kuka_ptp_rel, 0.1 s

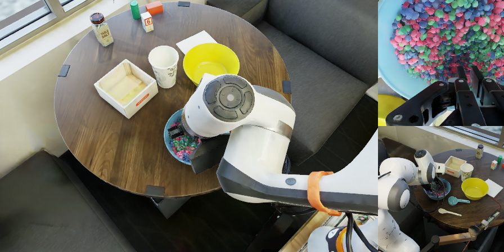R joints 3 -13 15 -146 -19 152 47, 498 135 60, 35 -9 -93, 25 97 0, 13. Camera 264 332 666, 35 -30 -89, -64 -77 0

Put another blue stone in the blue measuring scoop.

PTP_REL {A1 -0.11, A2 0.26, A3 0.08, A4 -0.11, A5 -0.33, A6 0.31, A7 0.31}
GRIP(13.4)
